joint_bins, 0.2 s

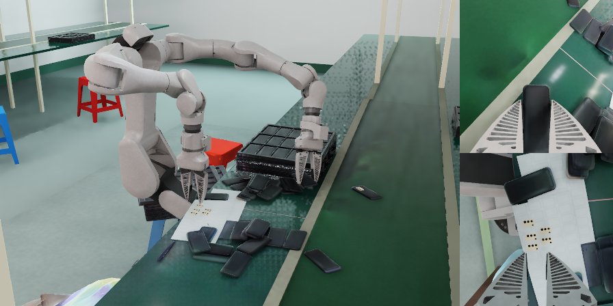R joints 30 -73 -127 -149 44 -73 37, 314 -240 66, 0 0 -100, 100 -9 0, 37. L joints -6 19 109 -46 -70 51 -48, 633 59 57, 5 -40 -92, -77 -60 22, 52. Camera 953 -1671 799, -32 88 -34, 94 34 0

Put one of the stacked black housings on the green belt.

128 128 128 128 128 128 128 80 129 135 119 116 117 133 152 101
